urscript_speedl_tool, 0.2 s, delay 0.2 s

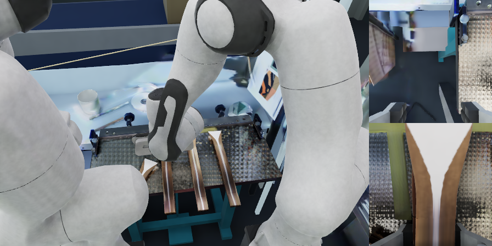R -69 729 576, 0 100 0, 99 0 14, 32. L -399 603 486, 0 100 0, 99 0 13, 56. Camera 744, 0 70 72, 100 0 0

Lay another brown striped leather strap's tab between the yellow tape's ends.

speedl(in_tool([0.000, 0.005, 0.000, 0.00, 0.00, 0.00]), a=5) # right
rq_move(67) # right
speedl(in_tool([0.000, 0.000, 0.000, 0.00, 0.00, 0.00]), a=5) # left
rq_move(67) # left
